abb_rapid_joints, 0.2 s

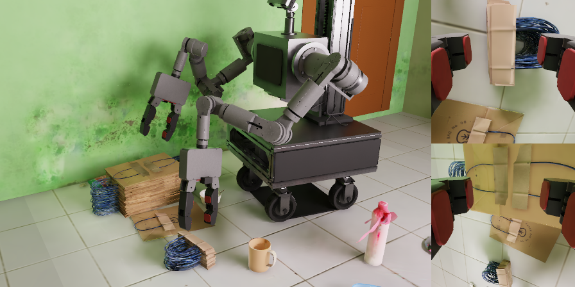R joints 150 -94 54 93 26 -119 -56, 548 -250 327, 39 10 -92, -89 -22 -40, 106. L joints -125 -101 140 -73 -6 108 -163, 510 298 146, 14 23 -96, 92 34 21, 106. Camera 933 1683 994, -32 -89 -34, -94 34 0
T_ROB_R: MoveAbsJ [150.0,-93.7,54.0,92.7,26.5,-119.4,-56.2], vmax, fine, tool0;
T_ROB_R: g_MoveTo 105.8;
T_ROB_L: MoveAbsJ [-125.3,-100.5,140.2,-72.7,-6.1,107.7,-162.7], vmax, fine, tool0;
T_ROB_L: g_MoveTo 105.9;

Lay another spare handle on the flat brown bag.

T_ROB_R: g_MoveTo 105.3;
T_ROB_L: MoveAbsJ [-125.2,-100.4,140.3,-73.2,-6.0,108.1,-162.8], vmax, fine, tool0;
